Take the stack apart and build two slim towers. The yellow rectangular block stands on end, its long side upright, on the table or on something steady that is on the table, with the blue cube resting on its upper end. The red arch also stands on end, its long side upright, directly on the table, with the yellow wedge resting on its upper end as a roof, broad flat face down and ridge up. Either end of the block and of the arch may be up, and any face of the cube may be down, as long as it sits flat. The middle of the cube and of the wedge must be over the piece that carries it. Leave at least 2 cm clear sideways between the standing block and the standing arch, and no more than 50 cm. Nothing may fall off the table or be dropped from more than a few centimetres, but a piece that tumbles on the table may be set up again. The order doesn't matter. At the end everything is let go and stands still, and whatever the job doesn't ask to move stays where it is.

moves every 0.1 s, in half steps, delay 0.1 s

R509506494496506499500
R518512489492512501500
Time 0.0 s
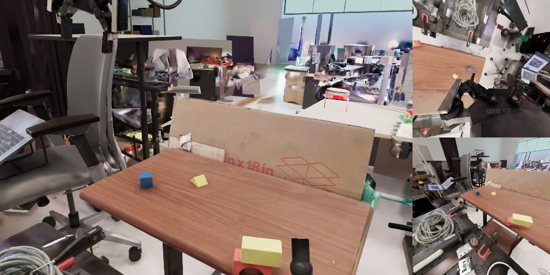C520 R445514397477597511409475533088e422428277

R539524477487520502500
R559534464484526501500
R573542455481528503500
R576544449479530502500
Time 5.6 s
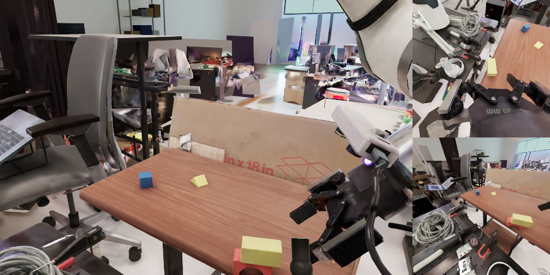C520 R532576342430570513518500598088e483460311

hold
R491504506
R482510509
R469518515
R458528519
R452538518
R452544516499498496500
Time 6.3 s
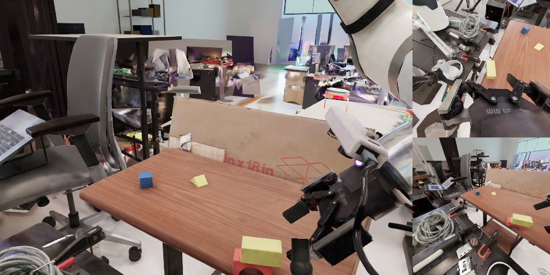C520 R529578344429569512517500598088e483460312

R457542510
R464536508499498494500
R475524504501500494500
R486516501501500494500
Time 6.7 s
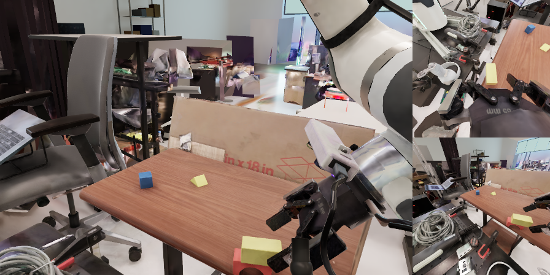C520 R523583345428569511516501599088e482460314

R492510501501500494460
R494508501501500494460
R496506501501500492460
R496506501501500492460
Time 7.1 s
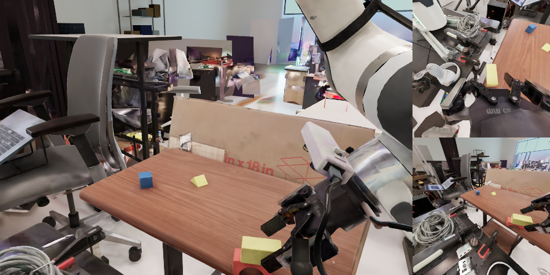C520 R523584346428569511516501599072e482460314

R494504501501500494460
R492498501503500496460
R494494499502500498460
R496494499502500498463
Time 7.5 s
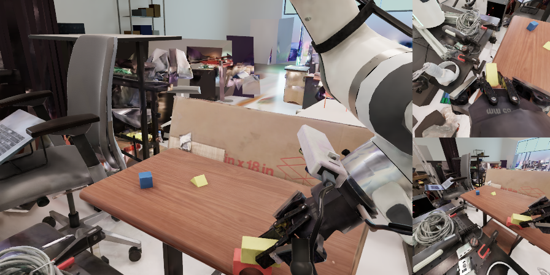C520 R522585346430571511517501599034e481460314

R498496500502500500471
R500498500502500500471
R502500500500500500471
R502502500
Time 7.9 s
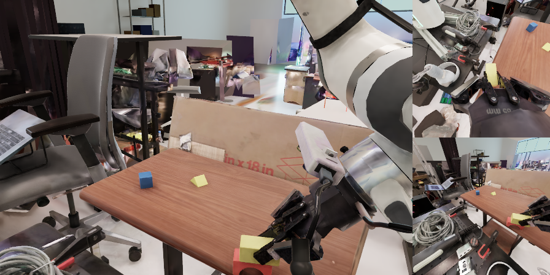C520 R522584346430571512517500599030e480458314

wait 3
R502490500
R502478500499500496490
R497466516497504483490
R490456531494506468490
R478456545490510457490
R466458553486512453490
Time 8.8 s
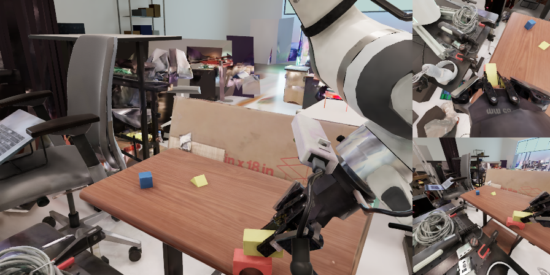C520 R523582349438577513518499598030e476454313

R458464553485514450490
R457472547483514450490
R460480541483512450490
R465482538481512450490
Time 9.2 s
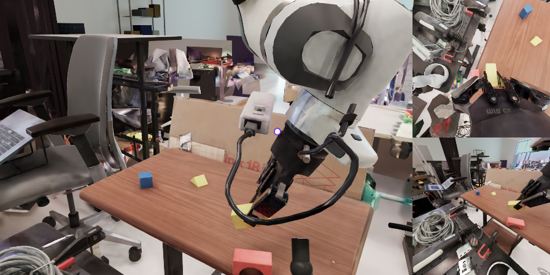C520 R520578360457589512524498597029e463444312

R468486541480512452490
R472488544480512452490
R473490548482512452490
R476494551483512450490
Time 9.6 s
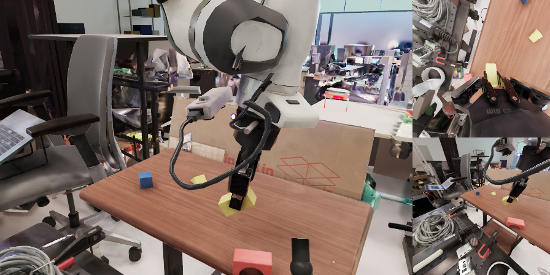C520 R515577369485599505530500595029e451438311

R478498551481512450490
R480500551480514452490
R484502554480514452490
R490506557480514452490
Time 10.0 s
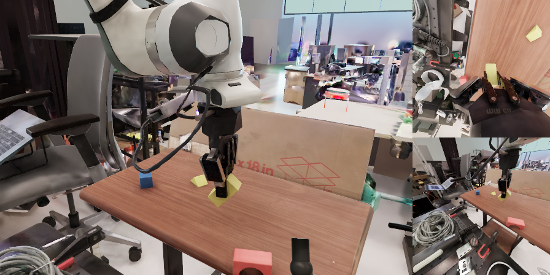C520 R510577377507600497535500594029e445436312

R495512560479512449490
R503518564477512449490
R508522565473514448490
R517520562473514450490
